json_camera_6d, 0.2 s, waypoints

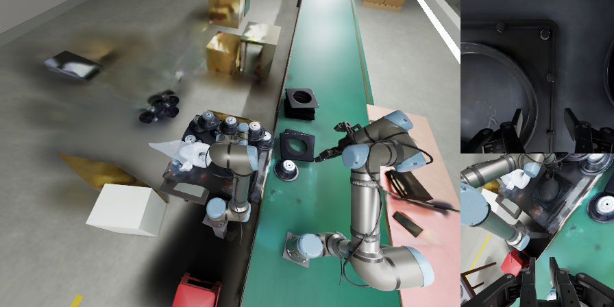R 406 27 813, -50 43 75, 82 -4 57, 24. L 94 -14 1509, -1 55 83, 36 -78 51, 63. Camera 1304, 1 -55 -84
{"right": {"position": [0.406, 0.027, 0.813], "rotation": [-0.271, -0.904, 0.329, 0.820, -0.038, 0.571], "gripper": 0.024}, "left": {"position": [0.094, -0.014, 1.509], "rotation": [-0.932, -0.306, 0.195, 0.363, -0.777, 0.515], "gripper": 0.063}}

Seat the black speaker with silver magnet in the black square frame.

{"right": {"position": [0.407, 0.028, 0.814], "rotation": [-0.409, -0.883, 0.231, 0.760, -0.190, 0.621], "gripper": 0.024}, "left": {"position": [0.094, -0.018, 1.505], "rotation": [-0.932, -0.308, 0.193, 0.363, -0.780, 0.510], "gripper": 0.024}}
